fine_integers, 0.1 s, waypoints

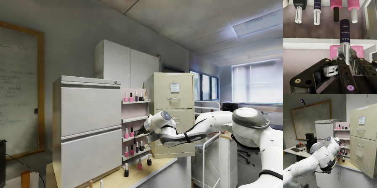R 767 -80 253, 84 5 -54, -5 100 2, 16. Camera 35 452 573, 77 -63 1, -63 -77 -1
76738,-8039,25278,-362,21471,536,1628

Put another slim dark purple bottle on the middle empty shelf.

77161,-12260,30278,-707,21654,387,46
